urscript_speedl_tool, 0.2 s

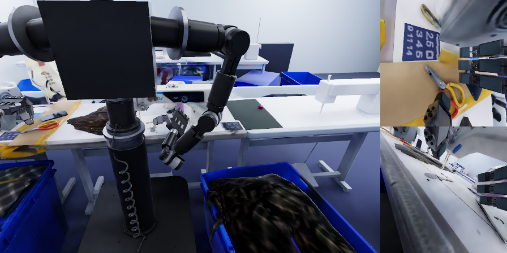R -170 571 1074, -79 51 35, -56 -34 -76, 114, tips -110 -43 143, -160 -172 130, -135 -194 129, -109 -213 118. L -926 561 1053, 5 100 7, -68 -2 73, 48, tips -112 63 133, -112 117 132, -88 135 131, -65 157 125. Camera 621, 0 49 87, 100 0 0

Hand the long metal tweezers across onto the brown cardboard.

speedl(in_tool([0.039, 0.021, -0.037, 0.00, 0.05, 0.02]), a=5) # right
rq_move(1) # right
set_thumb([0.000, 0.000, 0.000]) # right
set_index([0.000, 0.000, 0.000]) # right
set_middle([0.000, 0.000, 0.000]) # right
set_ring([-0.004, -0.005, -0.003]) # right
speedl(in_tool([0.000, 0.000, 0.000, 0.00, 0.00, 0.00]), a=5) # left
rq_move(150) # left
set_thumb([0.000, 0.000, 0.000]) # left
set_index([0.000, 0.000, 0.000]) # left
set_middle([0.000, 0.000, 0.000]) # left
set_ring([0.000, 0.000, 0.000]) # left
